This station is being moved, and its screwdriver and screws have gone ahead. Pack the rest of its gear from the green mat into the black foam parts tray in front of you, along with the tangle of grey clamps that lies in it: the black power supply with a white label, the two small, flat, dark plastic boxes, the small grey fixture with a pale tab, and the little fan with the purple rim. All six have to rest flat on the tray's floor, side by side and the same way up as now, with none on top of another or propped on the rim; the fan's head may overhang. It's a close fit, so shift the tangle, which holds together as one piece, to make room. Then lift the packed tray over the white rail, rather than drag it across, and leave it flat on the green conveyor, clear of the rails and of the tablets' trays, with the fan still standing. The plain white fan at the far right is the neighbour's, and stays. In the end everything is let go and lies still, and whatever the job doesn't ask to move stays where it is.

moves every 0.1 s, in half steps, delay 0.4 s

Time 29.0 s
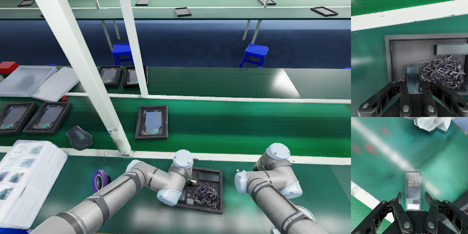C550 R598735334500600501422501438073 L505732326501600499599499484033

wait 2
R498506500 L498508500
R496514500500496500500 L500518502
R496522500 L500528502
R496528500 L500534502
R496530500 L504536500
R498528500 L508536501
R498520500500500500492 L514530499
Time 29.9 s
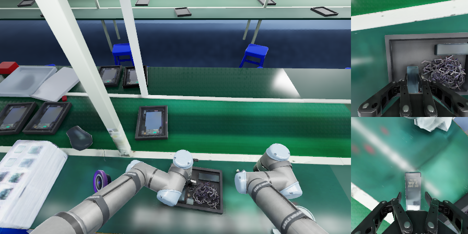C550 R599736334500600500422500438073 L505733326501600499599499484033

R498514502500500500492 L520524498
R498504502500500500460 L518516498
R498498502500500500460 L514510497
R500496502500500500460 L510506499
R500496502500500500460 L506502501
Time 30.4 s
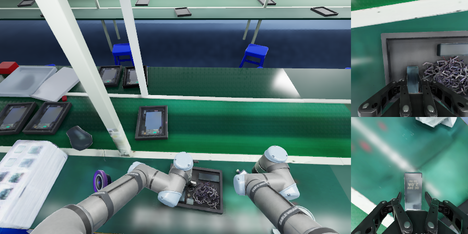C550 R598740334500600500422500437073 L506738326501600499599499484033

R500496502500500500460
R498496502502500500460
R498496502502500500460
R498496502
hold
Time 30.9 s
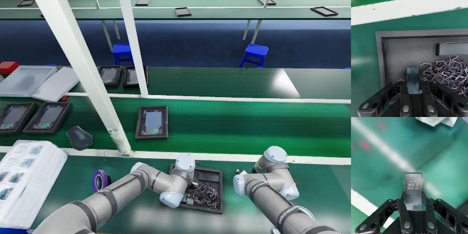C550 R598740334500600500422500437051 L507739326501600499599499484033

hold
hold
hold
hold
R500476500 L498500500500498500514
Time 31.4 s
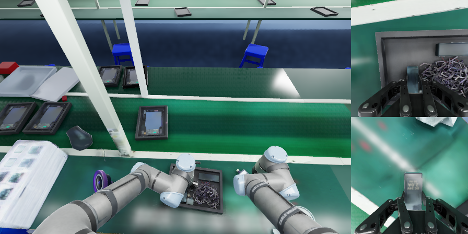C550 R598740334500600501422501437051 L508739326501600499599499484033

R502450500
R474428501498482500490 L500474500
R447410503500466500490 L500450498
R405424502500444500490 L494416499498508500500
R373440503500428500490 L490388501494518499492
R353462503500412500490 L447382507484546496500
R341478504500402500490 L406380511476570496500
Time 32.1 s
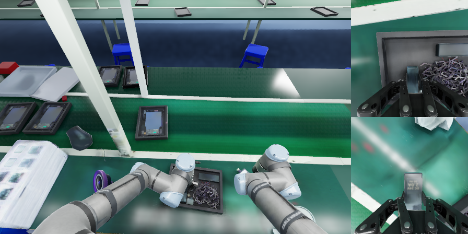C550 R597734334500600501425501434051 L507738326501600499599499484047

R337490504500394500490 L368394513467594493514
R337496502500388500490 L346406514461610492511
R339500502500386500490 L336418513455624489518
R339502502500382500490 L332426515453630487517
R341502502500382500490 L330432515449636487508
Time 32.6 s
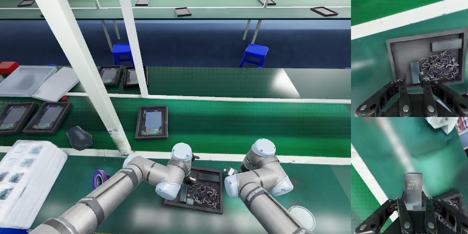C550 R574726335500600501463501407051 L497720327500599490591496459039

R341502504500380500490 L330436515449640487509
R341502504500380500490 L330438515447642487510
R341502504500380500490 L331438517447642489510
R339502504500380500490 L329438517447642489511
R337502504500382500490 L329438519447640489510
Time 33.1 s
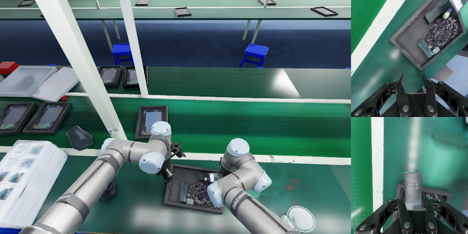C550 R552727335499600501518501402051 L475710329492595470552478417057

R333502503500386500490 L325436520447638489512
R331502503500390500490 L321436524449634489511
R327504505500396498490 L314440525453624491512
R325504504500402498490 L309444525457614492512
R347512503500420498490 L344482512468586495508
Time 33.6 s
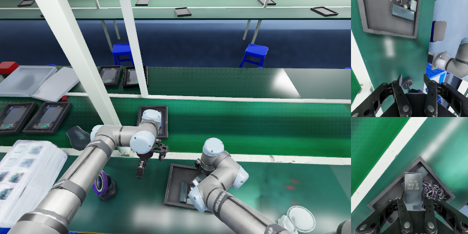C550 R526727335499600500576501435051 L446700332468585459477451416072

R369518503500434500490 L379518500476562498507
R409516501500456500490 L424528494486536499500
R443514502500474500490 L456526494492520499500
R468508501500486500490 L478516496496510500500
R484504502500494500490 L490508497
